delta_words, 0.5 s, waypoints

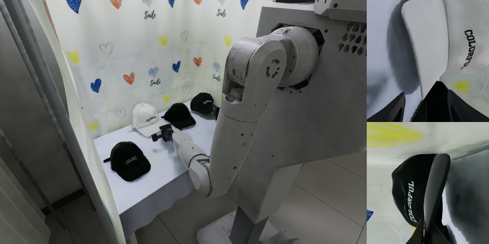R 235 748 1274, -36 7 93, -1 100 -8, 6. L -140 765 1021, -50 37 78, -20 -93 31, 47. Base. Camera 826, 0 56 83, 100 0 0

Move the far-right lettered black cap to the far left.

R left 1 down 10 away 2 tipnear 2 ccw 1 tipright 1 close 6 L right 0 tipaway 0 open 2 B500500500
